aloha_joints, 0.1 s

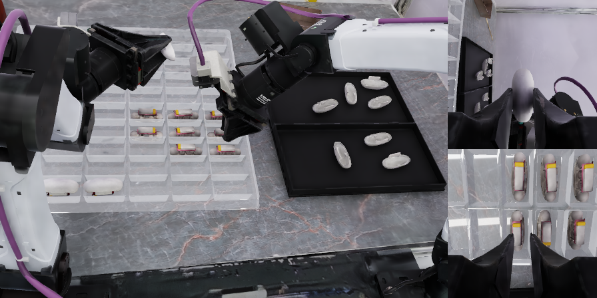R joints 41 109 76 -31 -25 -44, 289 17 69, 3 59 -81, 100 1 4, 20. L joints -8 93 27 65 29 -89, 372 135 182, 79 -61 -2, 2 0 100, 22. Camera -266 190 713, 61 -20 -77, -12 -98 16
[-0.146, 1.628, 0.470, 1.132, 0.511, -1.562, 0.26, 0.721, 1.899, 1.331, -0.533, -0.431, -0.769, 0.23]

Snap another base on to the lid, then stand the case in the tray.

[-0.146, 1.628, 0.470, 1.132, 0.511, -1.562, 0.00, 0.722, 1.939, 1.333, -0.551, -0.418, -0.773, 0.21]
